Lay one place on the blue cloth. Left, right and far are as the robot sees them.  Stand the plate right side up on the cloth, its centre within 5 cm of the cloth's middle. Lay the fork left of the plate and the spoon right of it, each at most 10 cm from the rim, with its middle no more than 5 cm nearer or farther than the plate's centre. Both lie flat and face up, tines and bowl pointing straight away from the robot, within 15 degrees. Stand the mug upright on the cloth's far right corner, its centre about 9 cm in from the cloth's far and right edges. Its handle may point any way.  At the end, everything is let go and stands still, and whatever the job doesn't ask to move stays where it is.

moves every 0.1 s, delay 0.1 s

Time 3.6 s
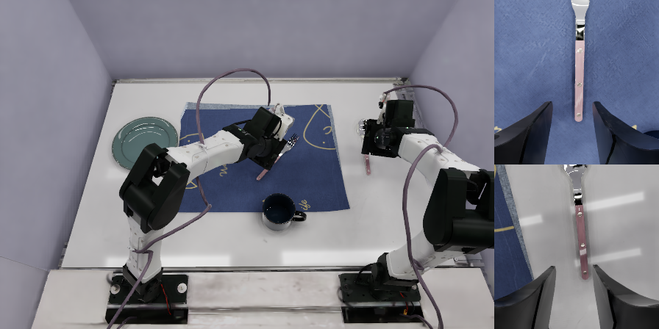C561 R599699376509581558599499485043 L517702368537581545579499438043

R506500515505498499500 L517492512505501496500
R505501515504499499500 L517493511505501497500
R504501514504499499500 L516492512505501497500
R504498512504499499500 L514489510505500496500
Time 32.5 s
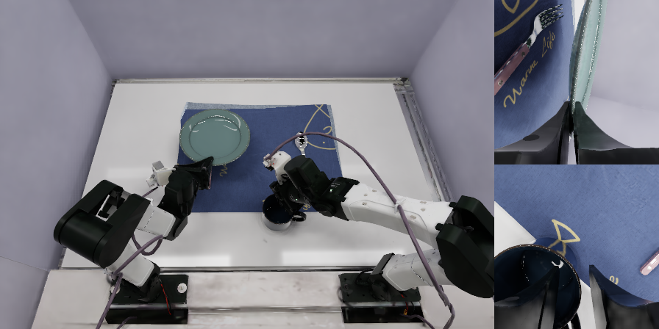C561 R528702335455577545570499572035 L476695362510528595503404528005

R501508500 L547502493
R502508500 L543504495
R502509499 L539509495500496499496
R502508499498499499465 L536517495499496500496
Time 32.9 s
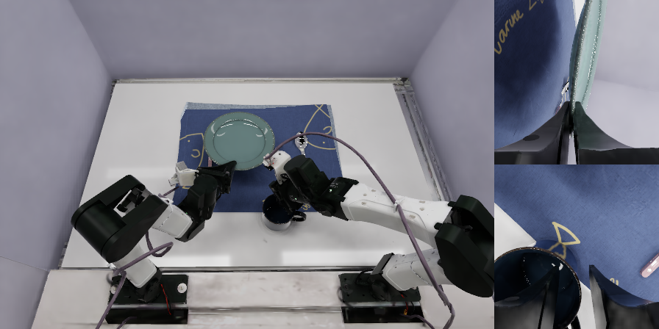C561 R527703336455577545570499572035 L495695359517527595506404526005

R502506499499499499465 L534522495499495499496
R501502500500500500476 L523519497499495499496
R500501500500500500493 L512518499500495498496
R500500500500500500493 L503515501502496497496
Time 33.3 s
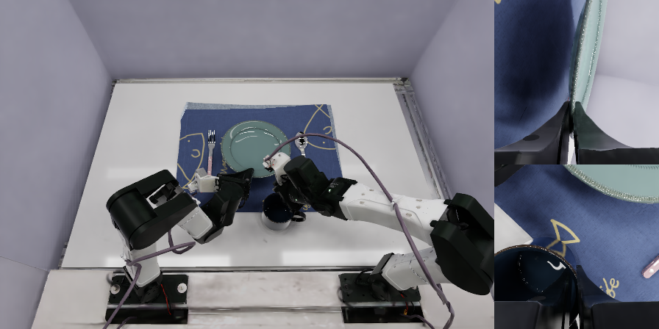C561 R528704336455578544569499572007 L505702357517530594509405528005

R500500500500500500493 L498509504502495496496
L499505503502497496496
L500498502502498496496
L501494502503498495496
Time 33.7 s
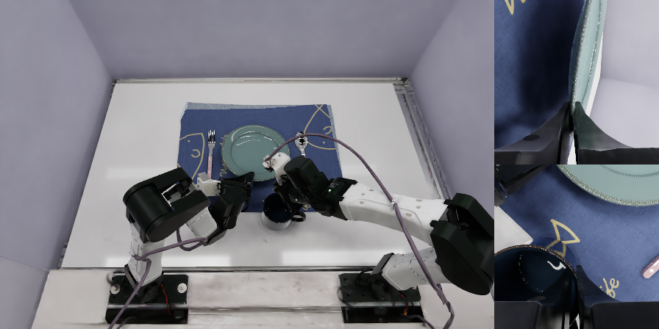C561 R528704336455578544569499572007 L505706357514530594509405529005

R500490500 L500496502502498496496
R500480500 L500498501502499497496
R500471500 L500504500
R500464500 L500509499
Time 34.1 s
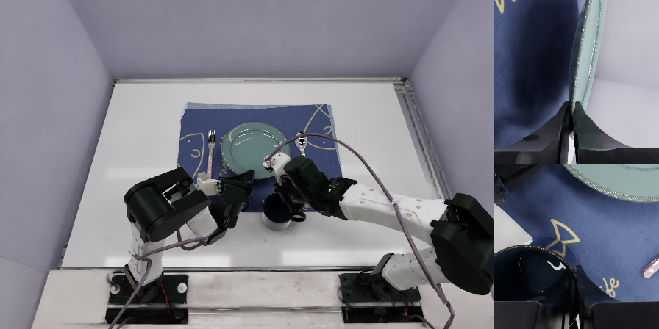C561 R528704335456579543569499572007 L505705358514528595506404527005

R498459501 L500511499
R497461503502500503493 L500509499
R497469503502501503493 L500508499
R498477502 L500507499
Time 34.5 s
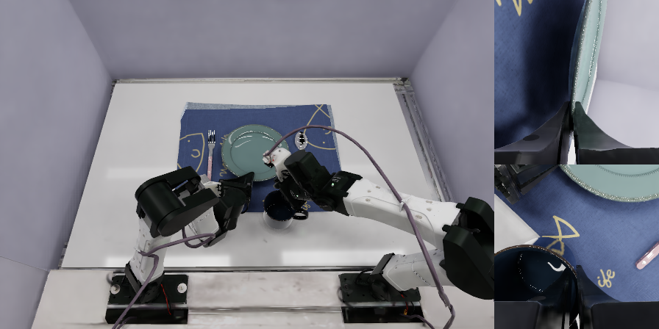C561 R528698335457580542569499572007 L505708358514528595506404527005

R497481502 L500509499
R496481503502500503493 L500507499
R495479504503500503493 L501505499497500500514
R494479504503500504493 L501503500495500500500
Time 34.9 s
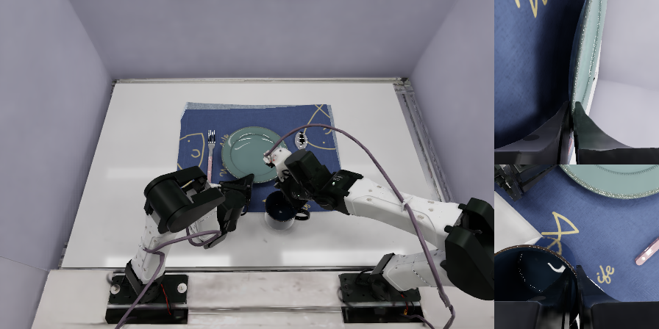C561 R529698334458581541569499572007 L505711358513527595505404527005

R494480504503500504493 L501506499492500501511
R496486503503500503493 L497514495487501505500
R498494501 L495523493484502509504
L493529492483503511505
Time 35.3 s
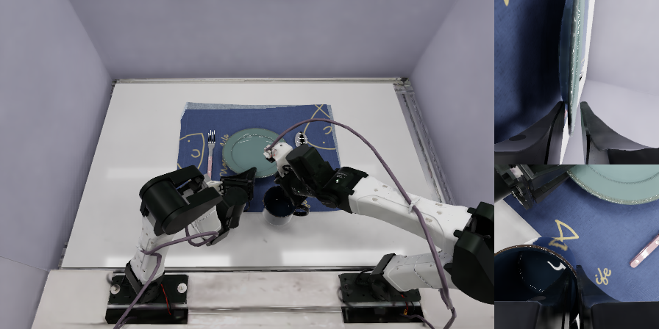C561 R528693336455578544569499572007 L507706360514525596497403526018

R500503499 L493532491484503511500
R500502500 L493533490486503511500
R500502500 L493530490487503511500
R500502501 L493526491489503510500
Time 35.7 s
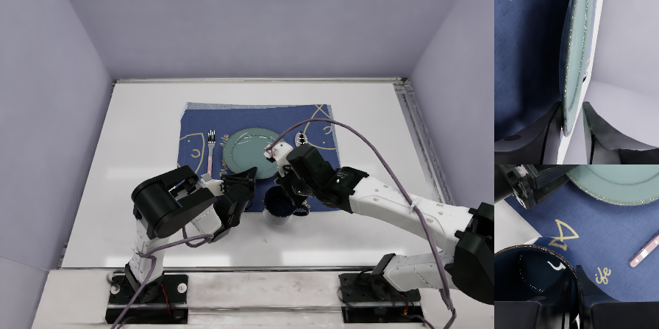C561 R528693336455578544569499572007 L508707359514530594498405531022

R500502501 L492524491490503510500
R500502501 L493522491491503509500
R500502500 L493520492492502508500
L493520492493502507500
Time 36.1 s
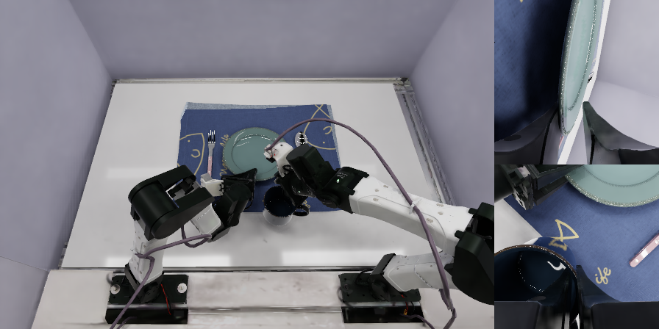C561 R528693336455578544569499572007 L507709359514534593501406535022

L493518493494501507500
L494515494496500506500
L494512495497500505500
L495507497498500503500
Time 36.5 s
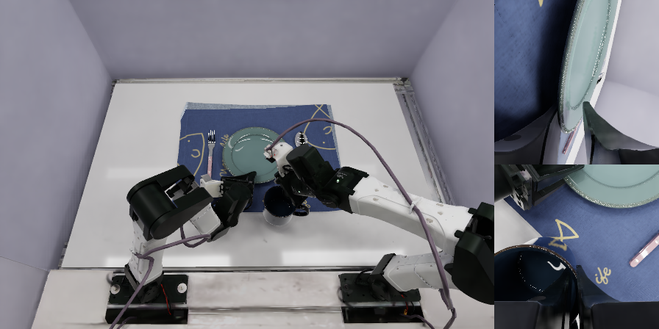C561 R528693336455578543569499572007 L507712358514539591505408538022

L495506498
L498504499
L499503499
hold
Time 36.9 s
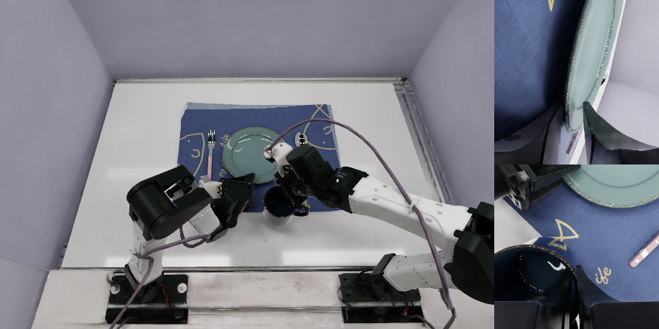C561 R528693336455578543569499572007 L506713357514540591506408540022

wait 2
R504498509500504500493 L498499491
R508497517500508500494 L497497481498500501500
R514494529500513500493 L495495473497500501500
R518490539500518501494 L496492470497499500500
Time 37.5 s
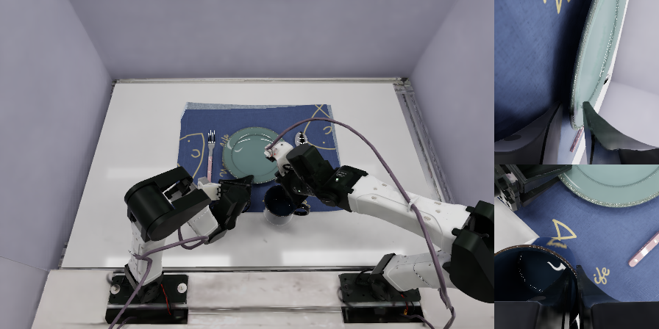C561 R529694337457579544571499571007 L505713354514541590507409541022

R516488536501517501493 L496494475497498500500
R518490536500518501494 L494491480497497501500
R520493535499519500494 L492487483497497501500
R520494534499518500493 L493484486498497501500
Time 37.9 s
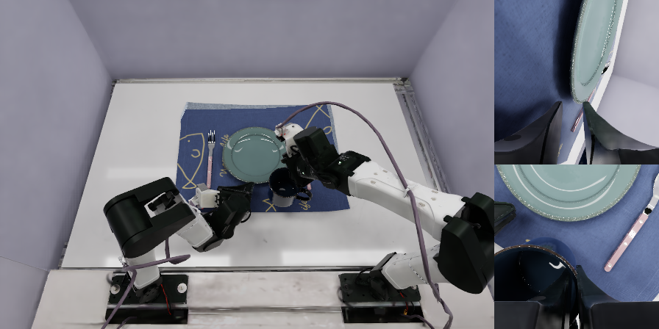C561 R534691349464578551581500558007 L505709347515543589508410542022

R522495537499520499494 L487484488499499505500
R523495537500521499494 L481489489499502510500
R520495534499519500494 L477494490499503513500
R522496536500520500494 L474496492499506516510
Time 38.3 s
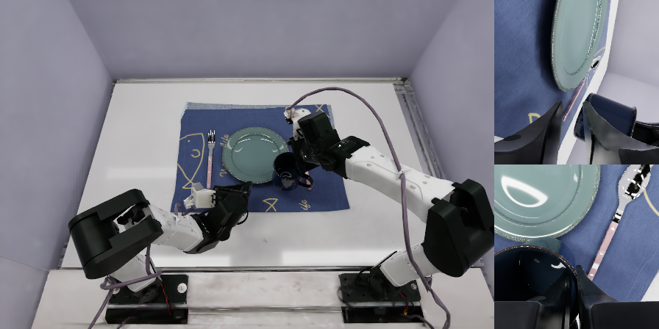C561 R539690361473578557590500543007 L503701343516542589508409542022

R524497538499521500494 L473499493499508519510
R522497535500520499494 L474504493499509520508
R523498537500520499494 L476505492499511520508
R524498536500520499494 L477506492499512521507
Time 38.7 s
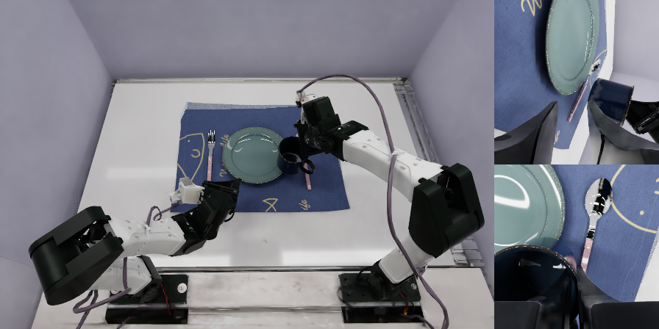C561 R544690373484578561597500526007 L495696342515542589520410539033

R524497537499520500494 L477507492499513521505
R526497539499517500494 L476505492499512519508
R526497539499513499494 L476505491498512518508
R526497538499510499494 L476505491498512517506
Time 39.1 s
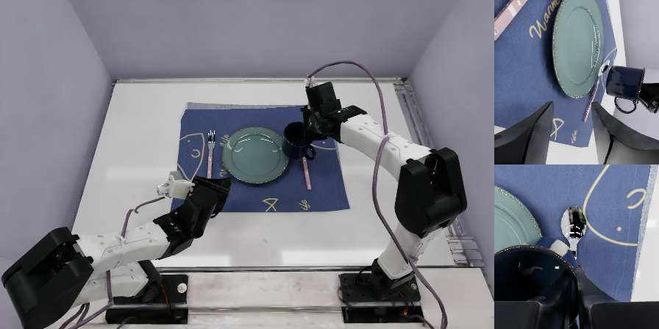C561 R550690386494578562599500510007 L486694342515543589536414535043

R520498527499507499494 L484507491497510514500
R519499526499504499494 L484509491497510513508
R519499527 L482509490496509512508
R521499535 L477507491496509512506
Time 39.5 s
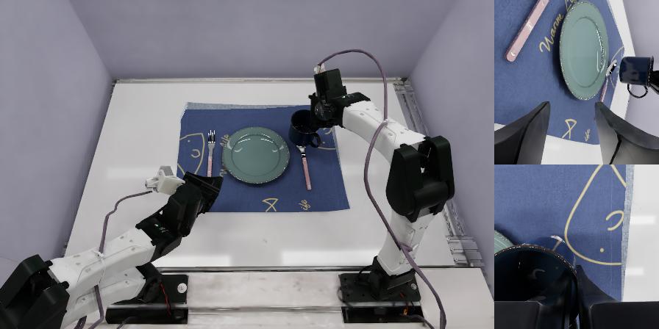C561 R556691397498578563600500502007 L480693340516544588547418532051

R517499528 L482504493497507509500
R518501527 L480504491497508508508
R516502526498497499494 L476505490496508508508
R512500523498497499494 L479504491496507507506
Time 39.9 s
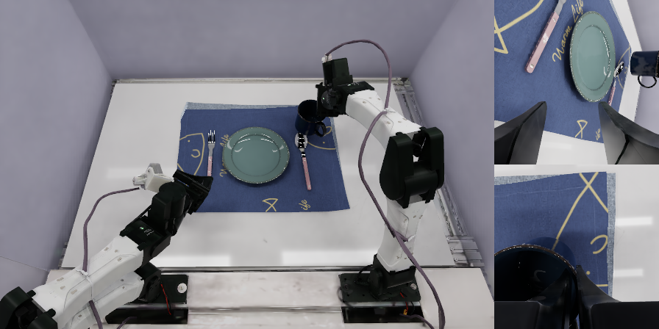C561 R563691408501578563600500499007 L471691340516545588553421531059

R509504521499497499494 L480503491497506505505
R511507516498498499494 L487507490495508505505
R509513513498498499494 L492507492495507503500
R507516511 L497506495496506502500
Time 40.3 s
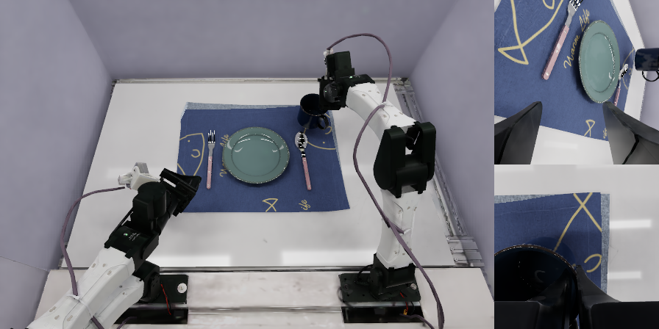C561 R566694416500578563600500500007 L463690338514546588555423531066

R505517506 L506503496498507501500
R502510505 L508502497498506501500
R500506505 L506500499499504500500
R500505505503498500494 L505500500499503500500
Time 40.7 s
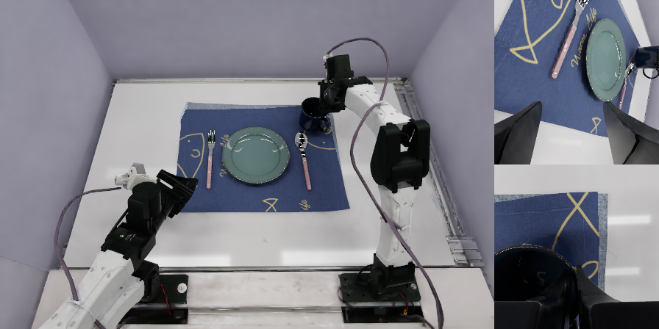C561 R567699417501580560600499501007 L462691337516548586557424531066

R501507504 L504498501
R501510502 L503497502
R501511500 L502496502
R501511500 L501494503
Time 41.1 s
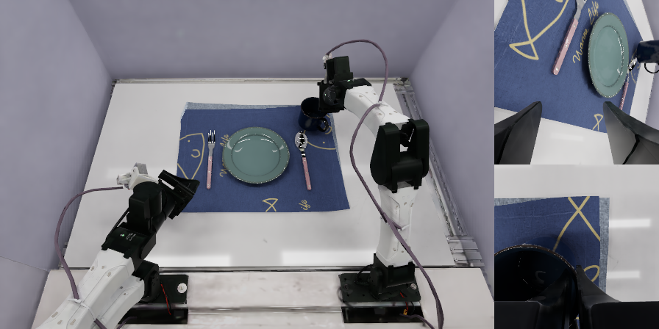C561 R567701418500578562600499501007 L462692336518549585558425531066

R501512500 L501493503
R501511500 L501493503
R501508500 L500494503
R501506500 L500496502
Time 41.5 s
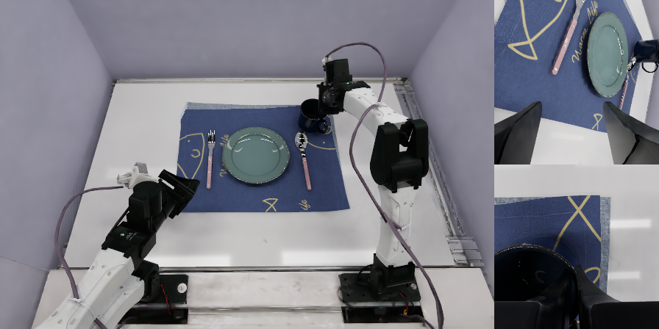C561 R567702418500578562600499501007 L463691337518549585558425531066

R501504500 L500497501
R501504499500499500532 L500498501
R501504499499499500532 L500498501
R501503499499499500528 L500498501
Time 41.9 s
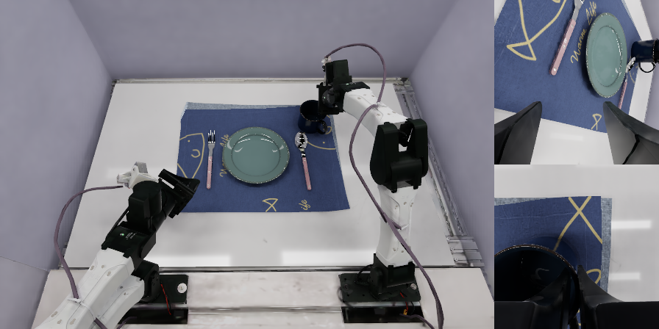C561 R567703418499578563600499502022 L463691337518549585558425531066

R501504497
R502504496
R501504496
R501504496
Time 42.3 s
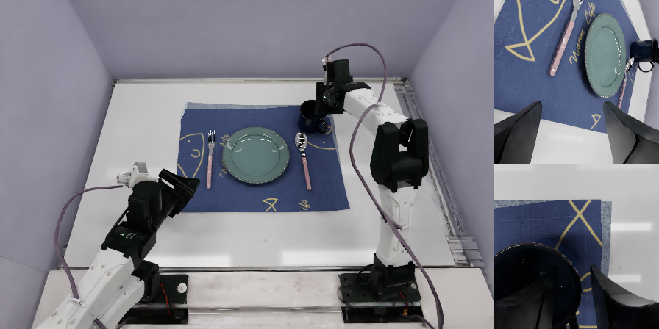C561 R567703419499577563600500503038 L463690337518548586558424530066

R501504496
R501504496
R500504496
R500503497
R500503497
R500502498
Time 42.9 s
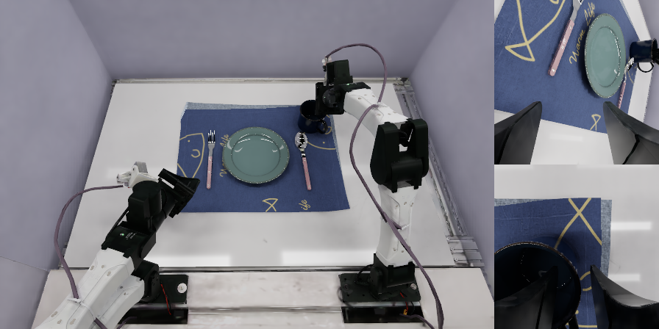C561 R567703418499578563600499503038 L463690337518548586558424530066

R500502499
hold
hold
hold
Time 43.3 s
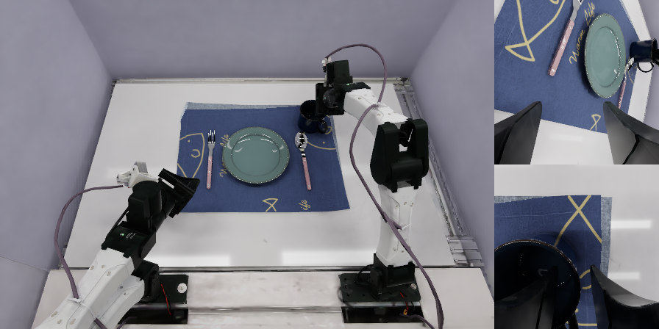C561 R567704418499578562600499503038 L463690337518548586558424530066

hold
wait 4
R500489501
R500479501
R500465501
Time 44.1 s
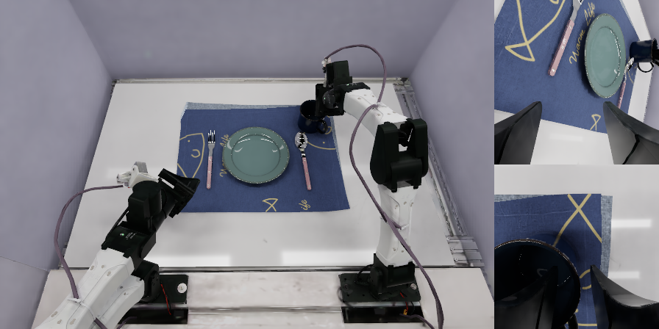C561 R567704417499579561600499503038 L463690337518548586558424530066

R499451504
R499448503
R500451500
R504459488501499500505
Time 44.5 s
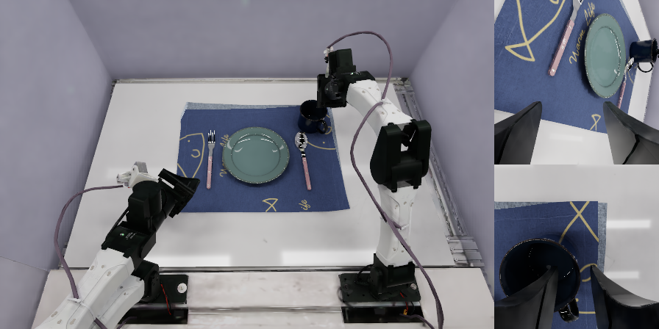C561 R567694419499578562600499503038 L463690337518548586558424530066

R508465478502499500505
R513467466503497500514
R517461459506497501511
R517453464511496502508
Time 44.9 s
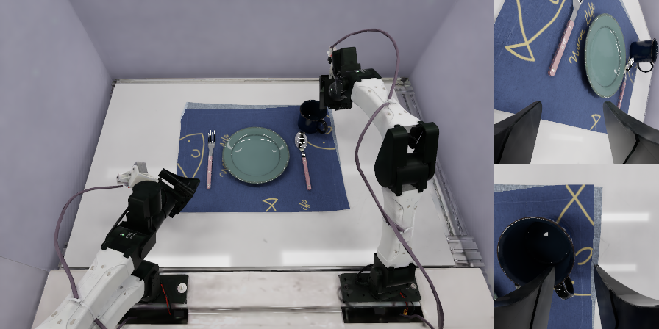C561 R570692411499582557600498504049 L463690337518548586558424530066

R514452474513497502510
R510459483513497502509
R507468487511497501507
R505475489509497501500
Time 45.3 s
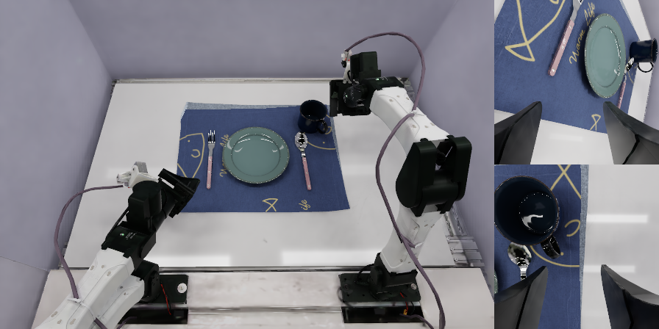C561 R575683400497579561600499505061 L463690337518548586558424530066

R505477490508498501500
R503476496508498501500
R503475497508499501500
R502476498508499501500
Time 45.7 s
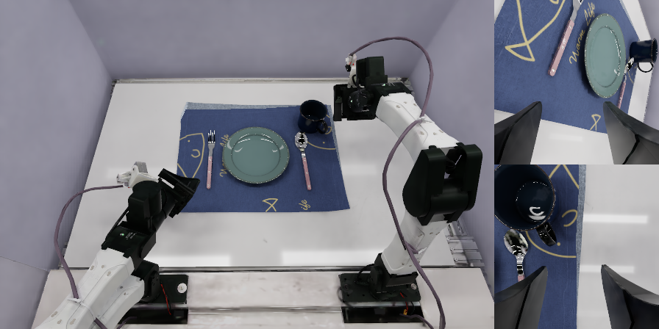C561 R577682396496579561600500507062 L463690337518548586558424530066

R503478496508499501500
R503478495507499501500
R504477495508499501500
R502477498508499501500
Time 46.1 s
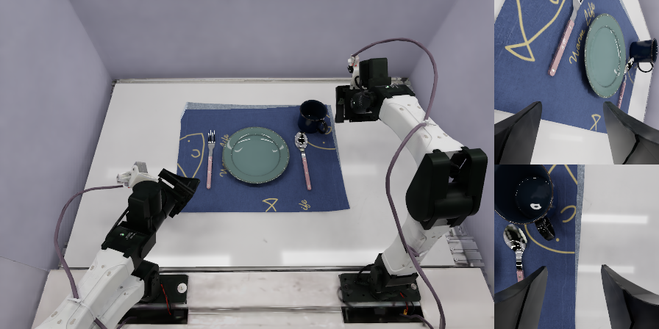C561 R578681394496579561600500507062 L463690337518548586558424530066

R501479499507500501500
R500480502507500501500
R499482503507500501500
R500482503507500501500
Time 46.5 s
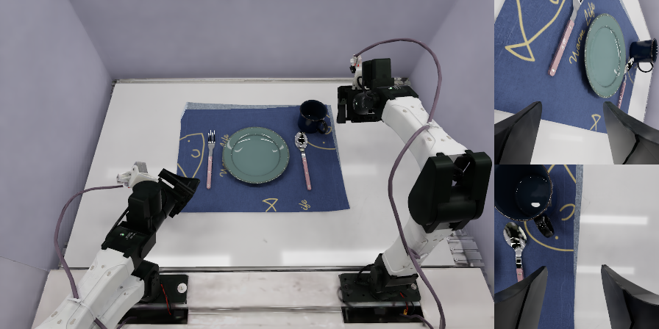C561 R578680392496578562600500507062 L463690337518548586558424530066

R500482503507500501500
R500483503506500500500
R499487503505500500500
R500494503
hold
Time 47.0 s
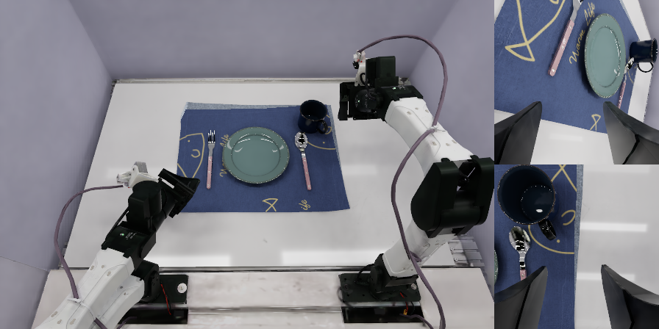C561 R578676393495575566600500507062 L463690337518548586558424530066

R500503501
R500503500
R500503500
R500503500
R500503500
R500503500
R500503500
R499503500
R499503500
R500502500
R500502500
R500502500
R500502500
R500502500
